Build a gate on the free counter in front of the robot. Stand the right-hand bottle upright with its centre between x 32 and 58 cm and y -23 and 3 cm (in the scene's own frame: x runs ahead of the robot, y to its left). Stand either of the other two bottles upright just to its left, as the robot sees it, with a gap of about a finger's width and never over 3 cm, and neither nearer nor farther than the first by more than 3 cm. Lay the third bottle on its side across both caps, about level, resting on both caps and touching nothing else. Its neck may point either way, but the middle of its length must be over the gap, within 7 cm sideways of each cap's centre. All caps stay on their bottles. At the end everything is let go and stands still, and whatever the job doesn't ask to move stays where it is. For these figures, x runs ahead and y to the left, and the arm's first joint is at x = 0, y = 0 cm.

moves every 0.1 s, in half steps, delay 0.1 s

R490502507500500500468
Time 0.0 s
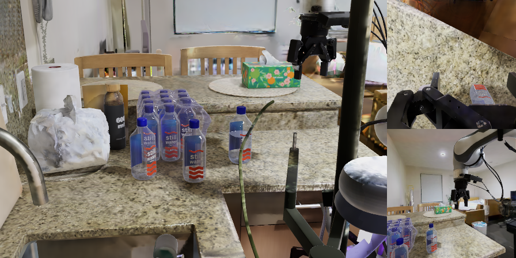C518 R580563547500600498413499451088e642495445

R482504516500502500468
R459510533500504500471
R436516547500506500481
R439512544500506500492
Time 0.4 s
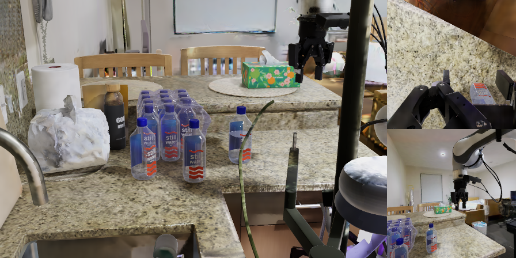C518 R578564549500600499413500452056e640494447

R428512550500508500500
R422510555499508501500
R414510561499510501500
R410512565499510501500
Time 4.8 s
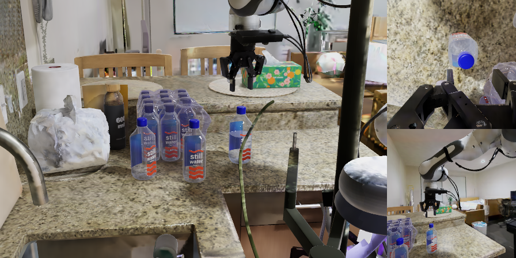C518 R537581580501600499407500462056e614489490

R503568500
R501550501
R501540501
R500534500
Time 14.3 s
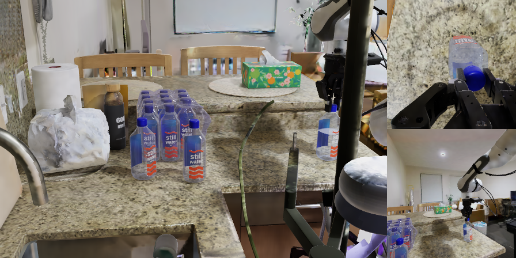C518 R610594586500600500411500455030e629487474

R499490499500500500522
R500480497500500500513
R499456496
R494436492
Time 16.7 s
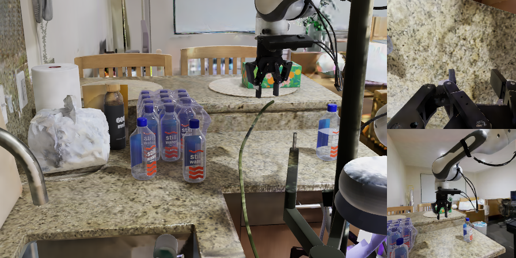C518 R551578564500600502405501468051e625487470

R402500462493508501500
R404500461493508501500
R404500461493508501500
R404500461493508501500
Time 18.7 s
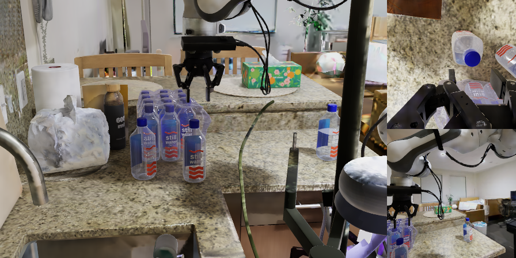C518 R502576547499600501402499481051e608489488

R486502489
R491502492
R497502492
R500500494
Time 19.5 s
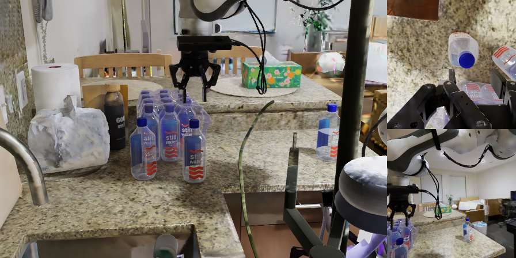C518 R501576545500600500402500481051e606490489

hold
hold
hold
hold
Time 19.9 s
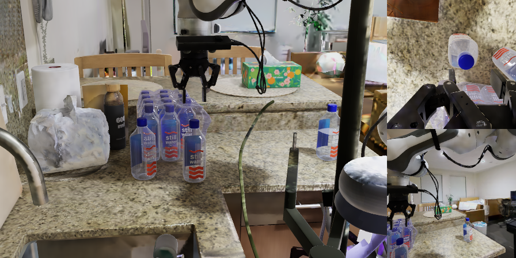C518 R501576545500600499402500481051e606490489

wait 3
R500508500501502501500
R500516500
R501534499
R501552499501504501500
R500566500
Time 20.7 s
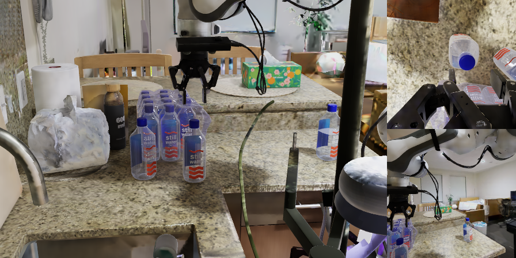C518 R501579545501600499402501482051e606490490

R499566501
R497560500503504503500
R497544500503504503500
R499536499503504503500
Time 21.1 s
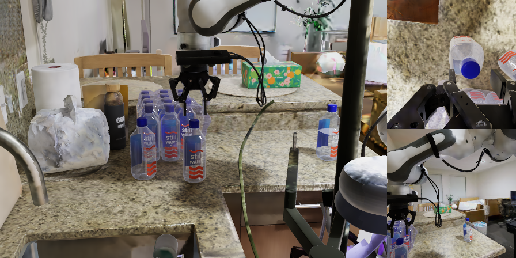C518 R501587545502600498401501483051e604491492

R499530499504502504500
R499528499504502504500
R499528499504502504500
R499526499
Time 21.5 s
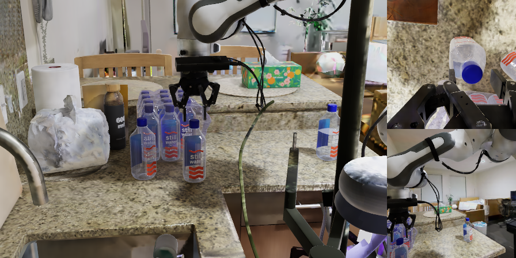C518 R501590545501600498401501484051e604491493

R499524499
R499524499
R499520499
R499516499
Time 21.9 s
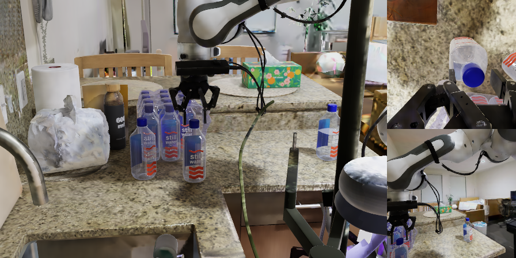C518 R501593545501600498401501484051e603491493

R499512499
R499510499
R500508497
R503504497
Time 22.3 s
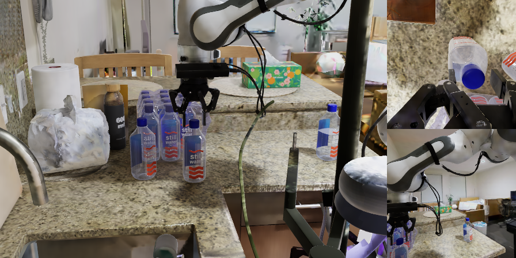C518 R501594545500600499401500484051e603491493

hold
R503496500
R504494501
R506494503
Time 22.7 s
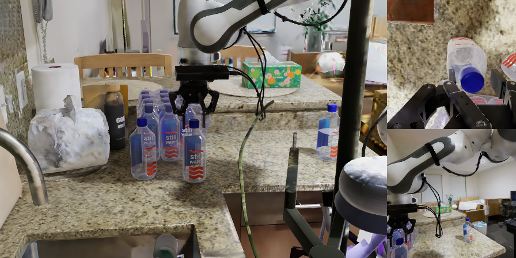C518 R500595545500600500401500484051e603491493

R506494503
R504498501
hold
hold
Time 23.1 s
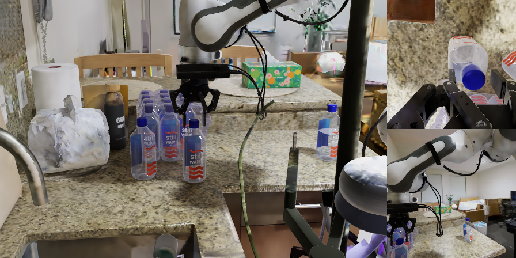C518 R501594545500600500401500485051e604491493

hold
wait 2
R499500499500500500460
R499500499500500500460
R499500499500500500460
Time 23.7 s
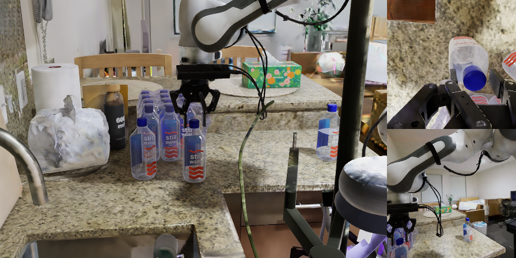C518 R501594545500600500401500485037e604491492

R500500500500500500463
R500500500500500500471
R500500500500500500471
R500492500500500500471
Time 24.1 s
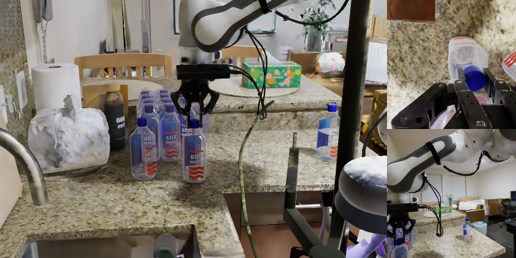C518 R501594545500600500401500485030e604491492

R500484500
R508468503
R516452504499498499490
R541448513497496500490
R565446520497492500490
R558460515494492500490
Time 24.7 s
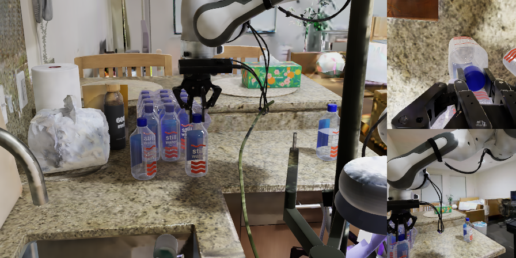C518 R505587548499600502401500484030e607490489

R574476517496490499490
R583490515496488499490
R595496518496486499490
R575496510494490500490
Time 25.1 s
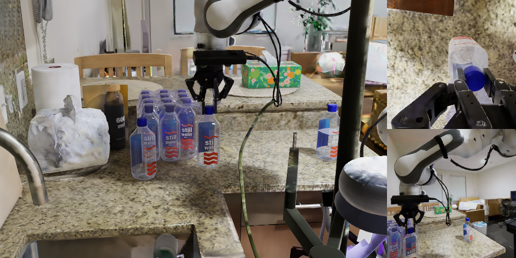C518 R516586552500600502402501480030e612488484

R576496511496490501490
R581496512496488501490
R589496518496488501490
R571496514497490503490
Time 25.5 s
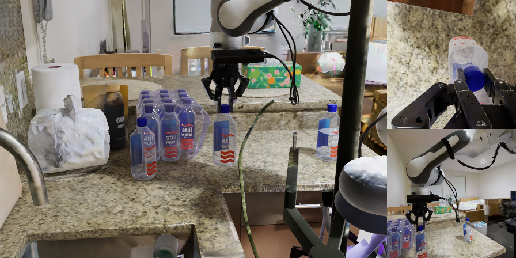C518 R526586555501600501403501477030e615487480

R574496514497490503490
R578496515497488503490
R586496521497486503490
R567496515497490503490
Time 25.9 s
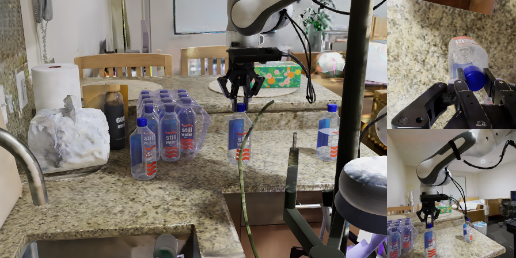C518 R539586559501600501404501473030e620487476

R569496515497490503490
R572498515497488503490
R583498521497486503490
R567498515497490503490
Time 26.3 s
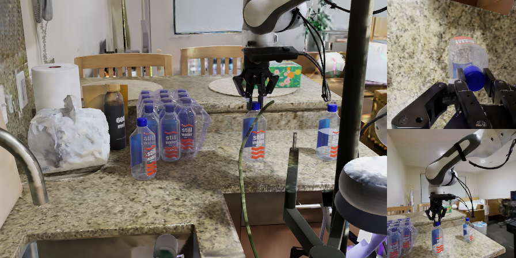C518 R550586563501600500405501470030e623487473

R571496517499490504490
R574496517500488503490
R583496521500486503490
R567496518499488501490
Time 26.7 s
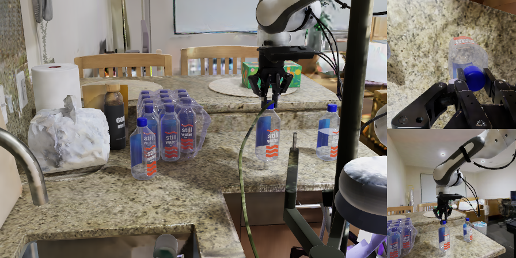C518 R561586566500600500406500466030e626487470

R569496521499488501490
R575496524500488500490
R588498528500486500490
R572496521500488500490
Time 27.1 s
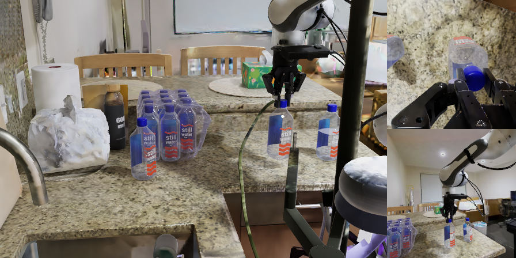C518 R570586570499600500407499463030e628487469

R575498521501488499490
R579498522501488499490
R584498527501486499490
R565498520501490499490
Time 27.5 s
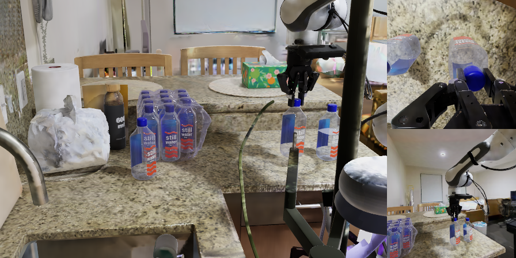C518 R580586573499600499408499460030e629487468

R555506518501490499490
R547512515501490499490
R544516515501490499490
R538514515501492499490
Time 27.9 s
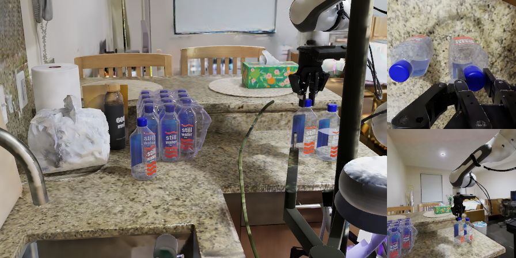C518 R588588575499600499409499458030e630487467

R528518514501492499490
R520520514503494497490
R514522514503494497490
R511522514501494499490
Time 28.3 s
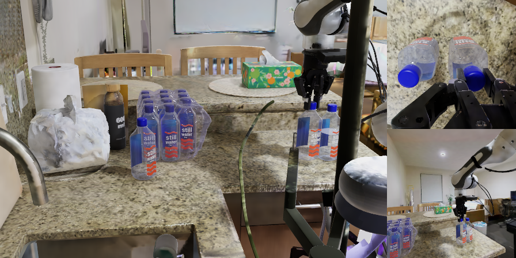C518 R590590575499600499410499457030e630487468

R510520516501494499490
R510520516
R509522517
R509518514
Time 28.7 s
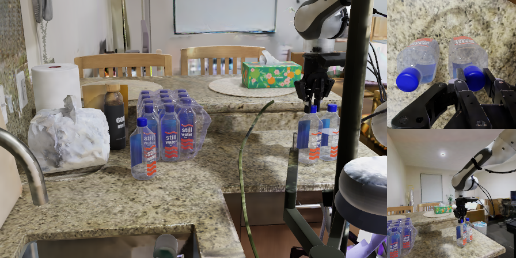C518 R591593575499600499410499456030e630487468

R509512514
R507506516
R507504516
R507502516
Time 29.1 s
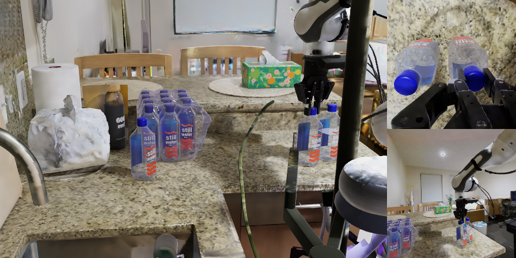C518 R591594575499600499410499456030e630487469

R507504516
R507502513
R504502510
R500500508
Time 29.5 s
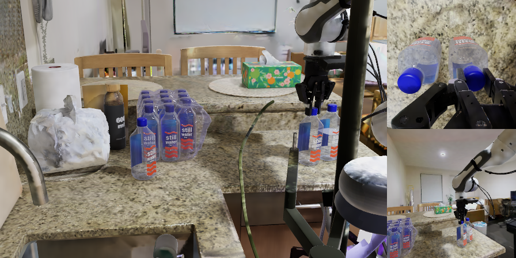C518 R592594576499600500411499455030e630487469

R497500506
R497500503
hold
hold
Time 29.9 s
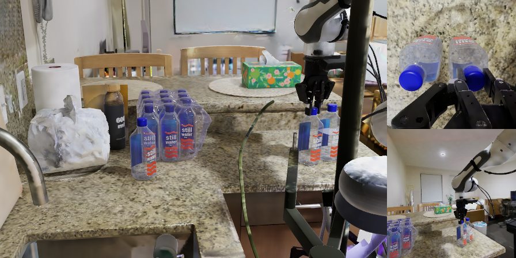C518 R592594577500600500411500454030e629487470

hold
hold
hold
R501500499500500500522
R501500499500500500522
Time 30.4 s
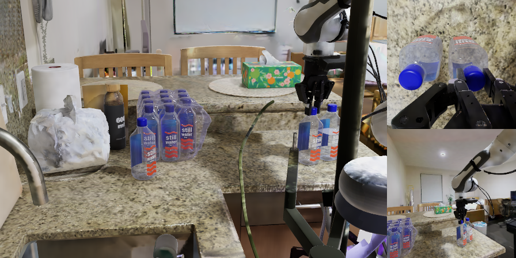C518 R592594577500600500411500454030e629487470

R501490499500500500522
R500478497500500500513
R496454499
R491432494
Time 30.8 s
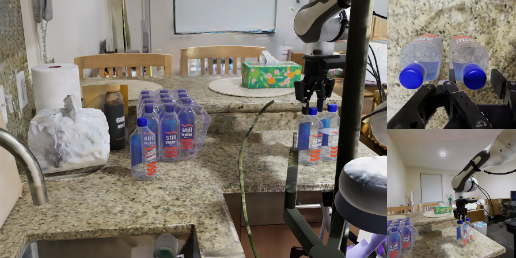C518 R592593578500600500411500454051e629487470

R470420487500498500500
R450416479500496500500
R428436471500494500500
R409456466499494501500
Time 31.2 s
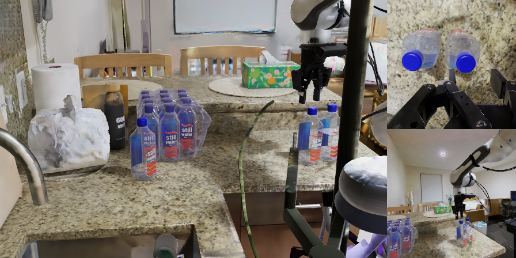C518 R587583578501600501413501451051e629487468

R404474464497494503500
R399484462496494504500
R398488466494494503500
R397490468494494503500
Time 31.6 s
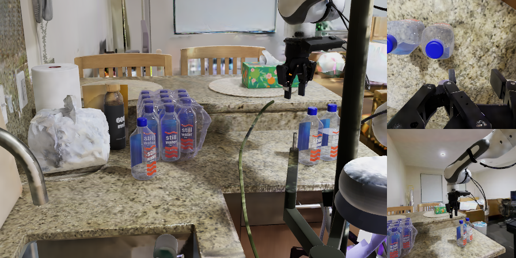C518 R572580574501600502417502445051e627487469

R422492476494498503500
R422492476494498503500
R416492476494498503500
R404490472494496503500
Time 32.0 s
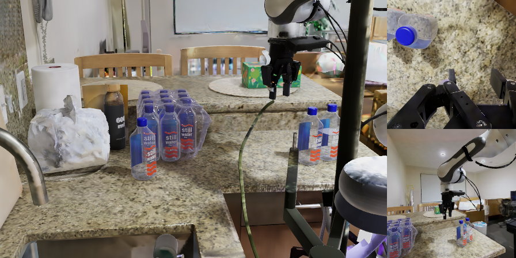C518 R562580572501600502419502442051e626487471

R421492475494498503500
R419492473494498503500
R416492473494498503500
R404490472494496503500
